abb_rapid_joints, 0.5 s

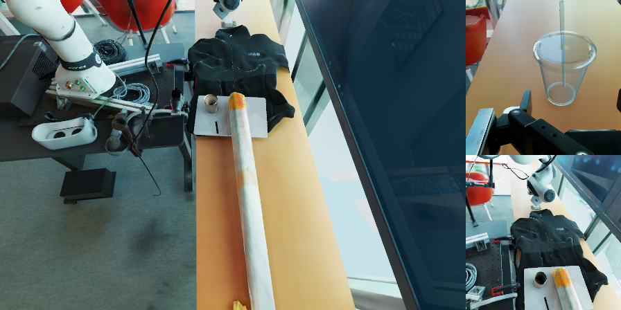R joints 20 57 19 -87 87 141 42, 558 558 120, -1 90 -43, 100 1 -1, 88. Camera 511 -707 763, 3 45 -89, 100 -6 0
MoveAbsJ [20.0,56.7,18.7,-86.6,86.7,140.6,41.7], vmax, fine, tool0;
g_MoveTo 88.2;

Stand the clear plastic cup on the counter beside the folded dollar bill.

MoveAbsJ [20.0,56.9,18.8,-86.0,86.7,140.5,41.8], vmax, fine, tool0;
g_MoveTo 87.8;
